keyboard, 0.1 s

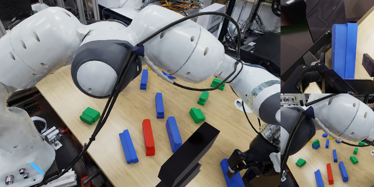R 310 585 252, -32 93 -21, -95 -32 0, 67. Camera 624, 0 68 74, 100 0 0

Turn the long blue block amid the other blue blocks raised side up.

> a1 f2
